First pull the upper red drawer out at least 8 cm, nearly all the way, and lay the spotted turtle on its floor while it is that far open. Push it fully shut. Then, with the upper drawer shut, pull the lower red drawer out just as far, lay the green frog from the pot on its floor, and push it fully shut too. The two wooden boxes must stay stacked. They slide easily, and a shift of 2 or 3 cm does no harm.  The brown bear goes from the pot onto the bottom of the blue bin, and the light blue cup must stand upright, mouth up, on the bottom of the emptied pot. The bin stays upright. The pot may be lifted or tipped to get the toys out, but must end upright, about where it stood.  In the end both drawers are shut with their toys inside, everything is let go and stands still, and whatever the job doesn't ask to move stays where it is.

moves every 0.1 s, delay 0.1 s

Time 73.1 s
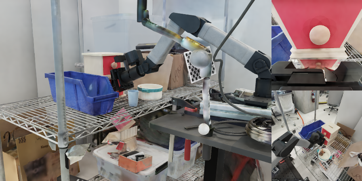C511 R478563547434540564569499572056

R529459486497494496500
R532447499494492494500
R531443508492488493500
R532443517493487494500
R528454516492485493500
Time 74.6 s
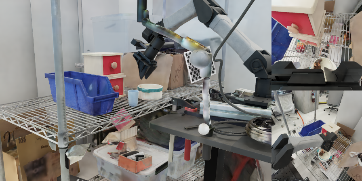C511 R510548552447583515543511590056

R507506502498494496500
R503506502500496498500
R500506502501497499500
R499509501
R498510501
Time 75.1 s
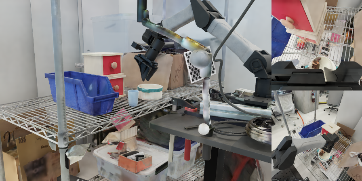C511 R512550553449585512540512591056

R499508501
R499504500
hold
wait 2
R501511499499497498500
R504523497498495496500
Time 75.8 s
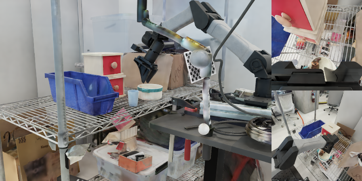C511 R511552554449585511539511591056

R504532496496496495500
R505534494496497495500
R504524496497499497500
R503517497
R501513498499499499500
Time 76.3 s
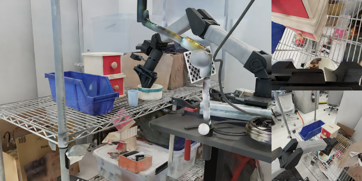C511 R512562553452587507537513592056

R504516495498499498500
R505517493497499497500
R505516494497500497500
R505514494497500497500
R505514494497500498500
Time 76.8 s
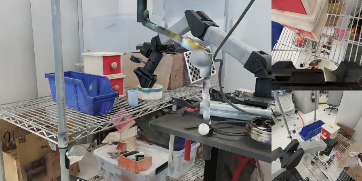C511 R512566553453588506537514592056

R504514494497500498500
R505514494497500498500
R505512495497500498500
R505511495498500498500
R504510495498500498500
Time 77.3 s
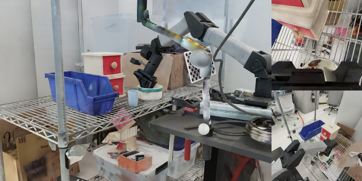C511 R513568552453588505537514592056

R504509495498500498500
R504509495498500498500
R504509495498500498500
R504508495498500498500
R504508495
R504507495
R504507495
R504507495
R503506496
R503505497
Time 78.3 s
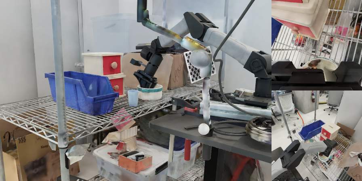C511 R513569552453588504537515592056

R503504498
R503504498
R503504498
R503504498
R501503499500500498460
R500502500500500498460
R501502504501500497470
R503503509504501497483
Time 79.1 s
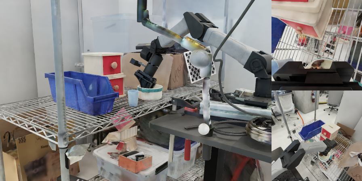C511 R512568549451587500536520591029

R503503509504501497484
R504503509504501497484
R500485513507501499490
R496467518510501502490
R498457516510501502490
R499448514510501502490
R500437513510501502485
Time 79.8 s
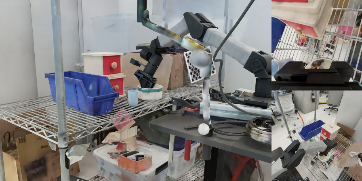C511 R513567549453588501536519591023

R498429512511501504490
R490423508512501507500
R487431508511501508507
R483428503511501508500
R478426489511504510500
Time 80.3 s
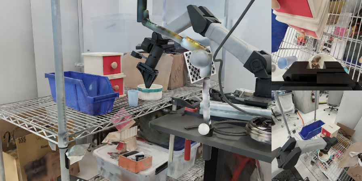C511 R515557550455589505538514591011

R479434488510504509500
R471428477511505511500
R467431474511507512500
R469434468510508512500
R468436467509509512500
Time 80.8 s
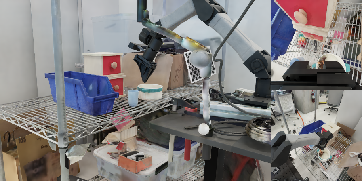C511 R508547540451586514542509590011

R476444479507507510500
R477446481507508511500
R475446479509509512500
R474444471509510512500
R475444477508507512500
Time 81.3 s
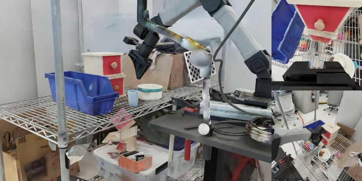C511 R502543528450584522549506587011

R473443476507507512500
R473444476508508513500
R473443472508510513500
R477446478507507512500
R475444476507507513500
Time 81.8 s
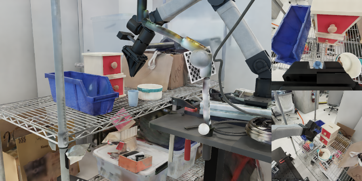C511 R494538516449581529554504584011

R474443476507508514500
R473442472508510514500
R466447466507509514500
R463453465507509513500
R468456476506508513500
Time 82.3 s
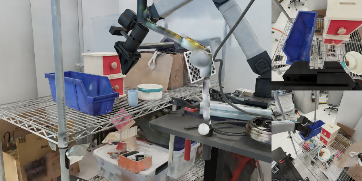C511 R487535503449578537560501580011

R467458478506509513500
R465463477505510512500
R463467473505509511500
R461476469504508510500
R459480470504508510500
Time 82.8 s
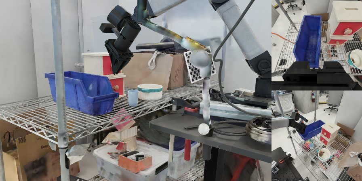C511 R478534492451574545566497576011

R461479476504508511500
R463485492502507511500
R466488505501505511500
R468490511500504510500
R474483510499502510500
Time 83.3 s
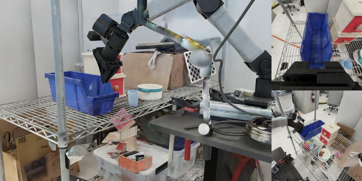C511 R469543486453573550569495572011

R478480509499502509500
R480477508500502509500
R480477506500501509500
R482479505499500508500
R482479505499500508500
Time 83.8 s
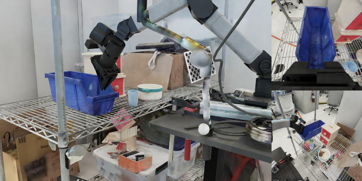C511 R469549488456575550570493571011

R481477505500500509500
R481476504499500509500
R481476504499500509500
R481477504499500508500
R480475504499500509500
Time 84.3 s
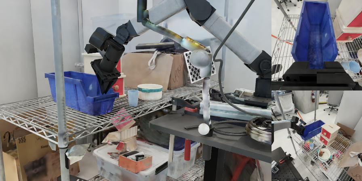C511 R469552488458576550570492571011

R480471503500500509500
R481469503500500510500
R480468503500500510500
R481468502500500510500
R481468503500500510500
R483471502499500509500
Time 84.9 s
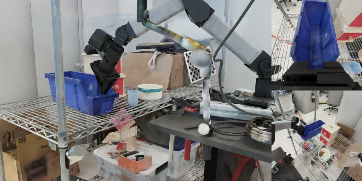C511 R467552489456575550570493571011

R488476502499500507500
R493483501499500505500
R497487500500500503500
R498488499
R498489499
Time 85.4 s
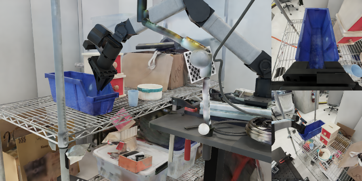C511 R465549489453573550570497571011

R498489499
R498490499
R498492499
R499496499
hold
hold
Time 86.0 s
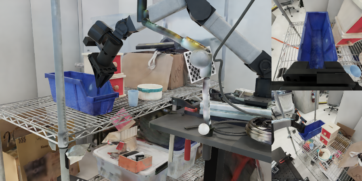C511 R464546490452572550570498571011

hold
R507486498500499501540
R515470498500498503540
R527466499500496502529
R535472501500495500507
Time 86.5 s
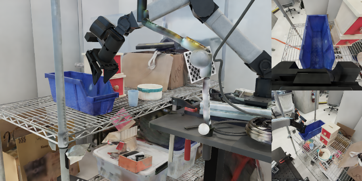C511 R466536489448569549570502572055

R542492511499493497500
R546511521499492493500
R546522525499491491500
R543525528499490491500
R539523527499489492500
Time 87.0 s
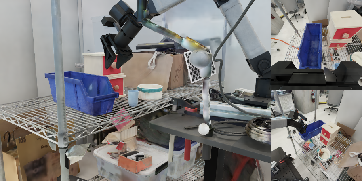C511 R480529497443568546566503575055

R537521527498488493500
R528519517498490494500
R527521517498490494500
R528522519498489495500
R533524523498488494500
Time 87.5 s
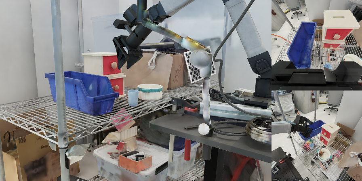C511 R489530508440569540558504581055

R528522518498491494500
R527526517498491494500
R528530516497489493500
R531535517495488492500
R534534526495489492500
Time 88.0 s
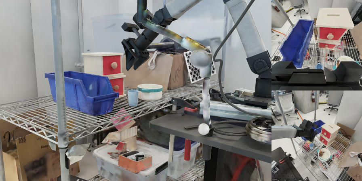C511 R497532520438570535552504585055

R534536529495489492500
R528536525495488492500
R525537525495487493500
R524536526495487494500
R525535528495487495500
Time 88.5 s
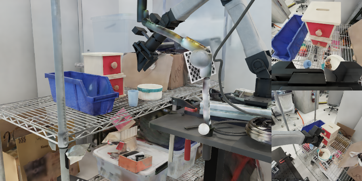C511 R508536534438574527544505590055

R518531519496489496500
R515534515495489496500
R513536512494489495500
R512538512494489495500
R515538512494491495500
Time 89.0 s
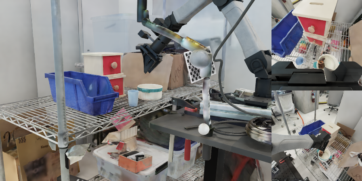C511 R514539543437575518535506593055

R513534508495493496500
R509532505495494496500
R507532503495494496500
R507533503495495496500
R509535503495496496500
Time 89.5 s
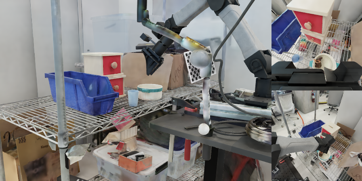C511 R516542547436576514529507595055

R510535503495496495500
R510534503494496495500
R509534503495497495500
R508532501495497496500
R508530498495498496500
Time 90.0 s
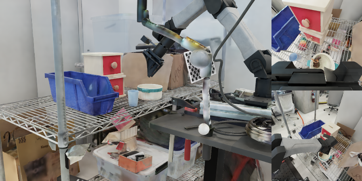C511 R517544549437577512527508596055

R507529496495498496500
R507528496495499496500
R507529496495499496500
R507529496495499496500
R507526497495499496500
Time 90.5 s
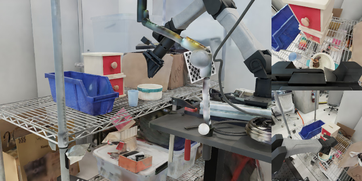C511 R518547549438578510526509596055

R505517497497500497500
R502506500
R499498501
R499497501
R499497501
R499498501
R499498501
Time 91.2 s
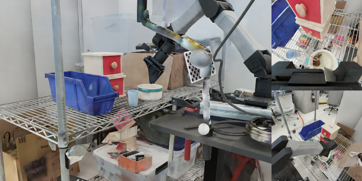C511 R519552548440580507526512596055

hold
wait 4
R494498500499497497488
R489498499497495493488
R488499503499495494500
R489506503498495494500
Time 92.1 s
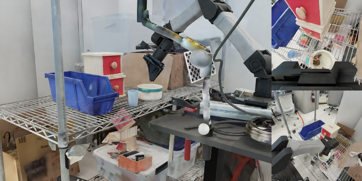C511 R518548551442582505525512596044

R492511498495495493500
R493513500494495493500
R493512501495495493500
R494514500496496495500
R494516499498497497500
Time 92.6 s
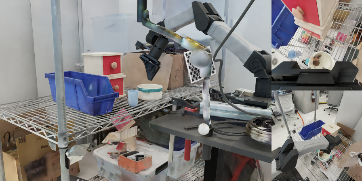C511 R517549552449586497523517596042

R496519495497497497500
R498520493496497496500
R498519493497498497500
R497515493498498498500
R498512493498498498500
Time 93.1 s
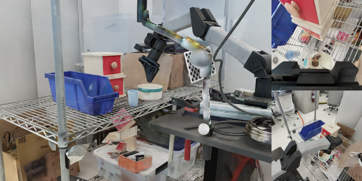C511 R517551552450587496522518596042

R499512492497498498500
R498512492497498498500
R498512492497498498500
R498511493498498498500
R498506495
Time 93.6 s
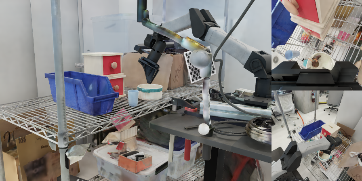C511 R516554551452587493521519596042

R499501498
hold
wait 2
R501508499499500499500
R501516497497500498500
R501523497497500498500
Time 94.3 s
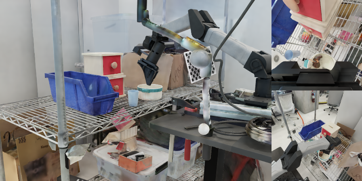C511 R516555550452587492520520596042

R500527498497500498500
R501524497497500498500
R501521498
R499512500
R500510498499500499500
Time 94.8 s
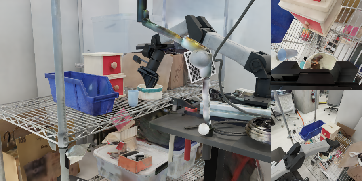C511 R516564550454588490521522595042

R503513494497500498500
R504515494497500498500
R503513495497500498500
R503512494497500498500
R503513494497500498500
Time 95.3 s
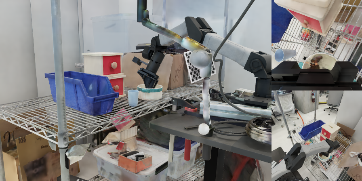C511 R517567548456589487521524595042

R503513495497500498500
R502510496
R501508497
R500505499
R500504499
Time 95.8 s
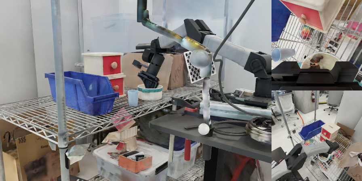C511 R518569548457589486521525594042

R500504499
R500504499
R500504499
R500504498
R500504498
R501504498
R500504498
R501504498
R501504498
R501504498
R501504498
R501504498499500500466
R501503498499500500466
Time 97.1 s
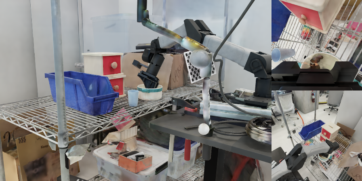C511 R517569548456589486521525594028

R502502497499500499481
R503502497499500498485
R503502497499500498485
R503502498500500498485
R503502498
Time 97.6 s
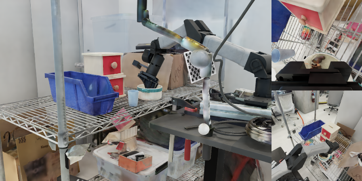C511 R517569548456589486521525594024

R503502497
R503502497
R503502497
R503502497
R503502497
R503502497
R503502497
R498483503502500501490
R493465510506500503490
R492456510506500504490
R492449510507500505490
R491443513509501506490
R492436513510501507490
R492436512510501506490
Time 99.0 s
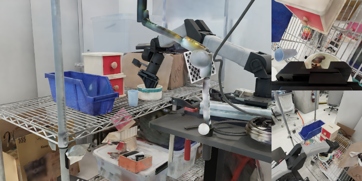C511 R517567547456589485521526594024

R493439510509500506490
R495446508508500505490
R495453508507501504490
R495455508507501504490
R495455509507501505490
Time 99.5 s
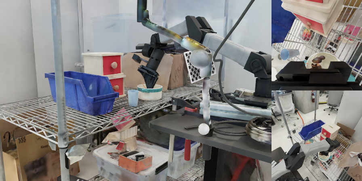C511 R517562547456589486521525594024

R494455510508501505490
R494455510508501505490
R495458510507501505490
R496467507506500504490
R497479505504500502490
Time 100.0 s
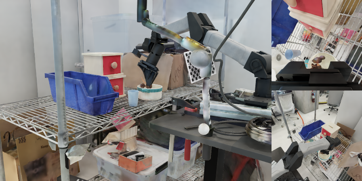C511 R516553549453588491520521596023

R499491503
R499499502
hold
hold
R499503500
